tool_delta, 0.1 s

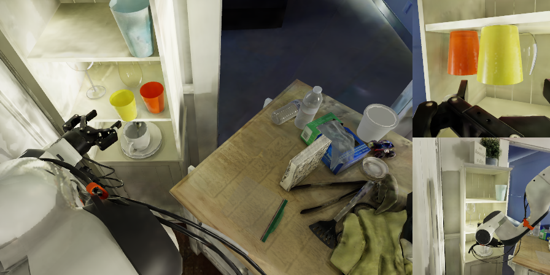R -290 598 513, 45 18 88, -89 0 46, 89. Camera 922, 0 81 59, 100 0 0

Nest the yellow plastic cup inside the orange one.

R498512545497500499499
